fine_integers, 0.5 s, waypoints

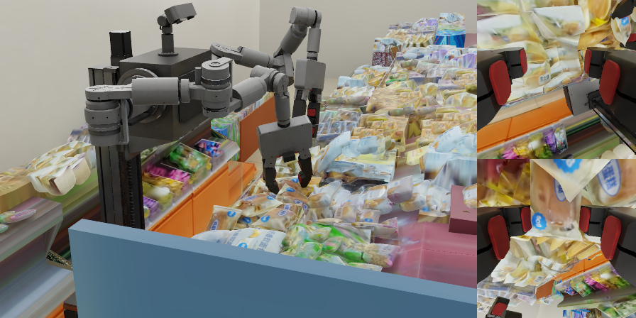R 383 153 92, -3 40 -92, -86 -47 -18, 76. L 374 410 208, 0 -27 -96, -28 -93 26, 106. Camera 853 -1681 880, -32 88 -34, 94 34 0
38318,15265,9209,-24167,13755,3221,7552,37372,40976,20781,28445,-4041,512,10600

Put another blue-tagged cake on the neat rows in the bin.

36672,16540,10486,-24172,13748,3217,7543,37135,40572,20504,28429,-4087,305,10541
